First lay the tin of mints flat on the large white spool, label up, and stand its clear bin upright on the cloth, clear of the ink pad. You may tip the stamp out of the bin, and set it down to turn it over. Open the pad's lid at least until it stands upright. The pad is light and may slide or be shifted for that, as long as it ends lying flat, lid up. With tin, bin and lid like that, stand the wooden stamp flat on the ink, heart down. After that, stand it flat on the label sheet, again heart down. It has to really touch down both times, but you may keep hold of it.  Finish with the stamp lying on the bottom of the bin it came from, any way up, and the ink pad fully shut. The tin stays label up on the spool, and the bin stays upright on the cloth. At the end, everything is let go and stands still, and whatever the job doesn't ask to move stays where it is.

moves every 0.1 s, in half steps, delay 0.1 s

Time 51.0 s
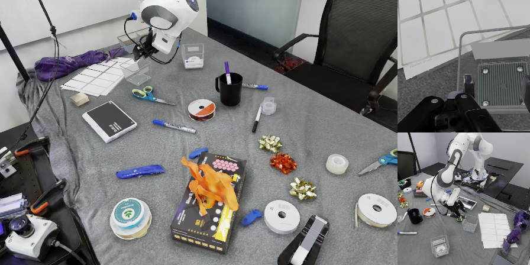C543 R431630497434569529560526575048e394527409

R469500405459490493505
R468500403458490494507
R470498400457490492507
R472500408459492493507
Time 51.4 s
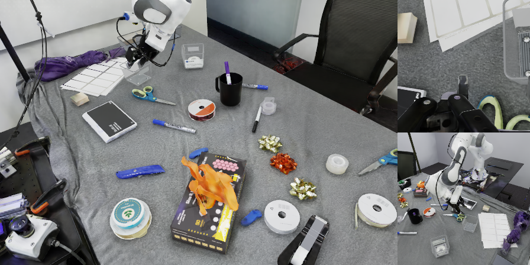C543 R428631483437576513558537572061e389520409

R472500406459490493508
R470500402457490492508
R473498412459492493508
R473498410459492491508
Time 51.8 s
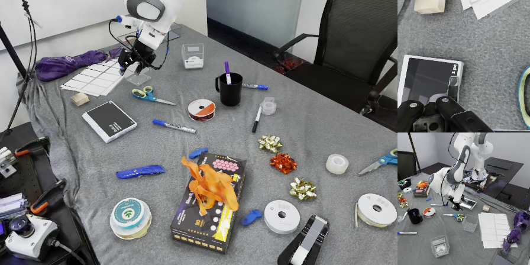C543 R425632472439580498557545568069e385516410

R473498405456490490508
R478496412461490490506
R478500412458490489508
R477504410458490489508
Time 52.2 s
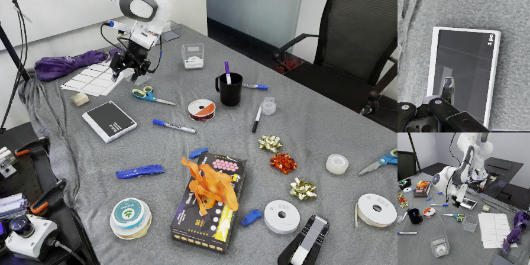C543 R422633459444580480557555562078e381512410

R479504414460492489506
R485518438470494492500
R492526458479496495500
R500532477483496495500
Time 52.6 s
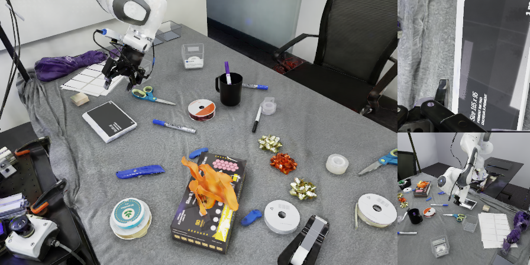C543 R418635447448578466556562555085e377511411

R508536487487498494500
R513538494489498493500
R513536495491496493500
R512534498491496493500
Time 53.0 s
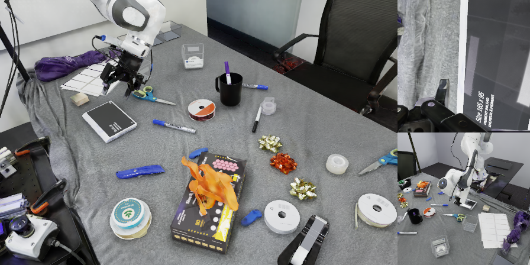C543 R417639444448577463557564552085e377512412

R513530500492496494500
R511530500492496494500
R513530500492496494500
R513524502492496494500
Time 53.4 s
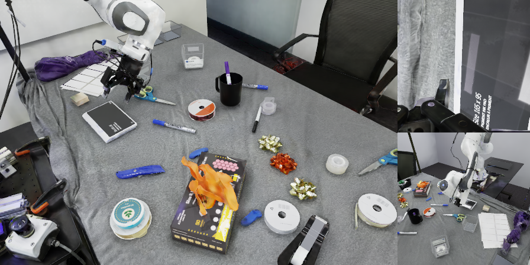C543 R416642443448577462557564552085e377513413

R512518504492496494500
R513514506494496494500
R513512508494498494500
R515510507494498496500
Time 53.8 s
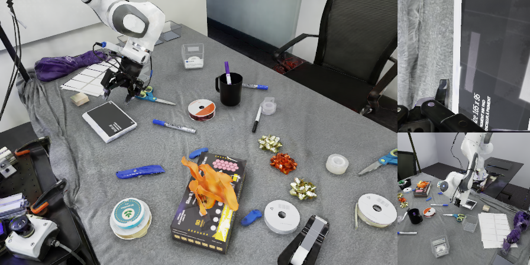C543 R416643442449577461557564552085e378514414

R515510505494498496500
R513510508494498496500
R510510509
R505506509
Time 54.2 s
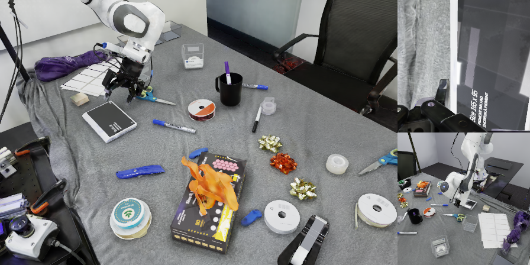C543 R418644442450577459558564551085e378515414

R504502505
hold
R499496498
R499494496
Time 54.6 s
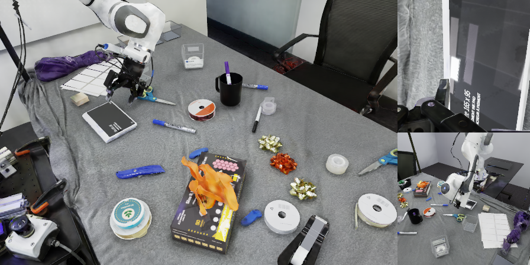C543 R418645444452577459558564551085e378516415

R497494497
R497494497
R499494496
R499496498
hold
